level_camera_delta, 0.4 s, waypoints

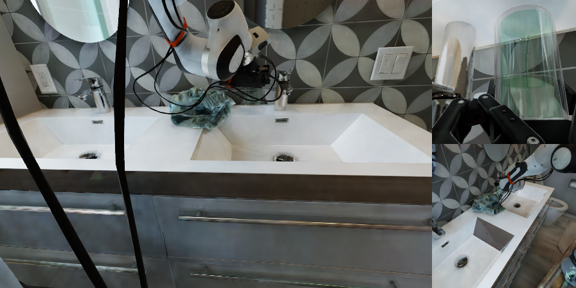R 137 163 811, 36 65 67, -88 0 47, 70. Camera 270, -2 45 89, 100 5 0

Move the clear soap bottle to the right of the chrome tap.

R509358503501500500460
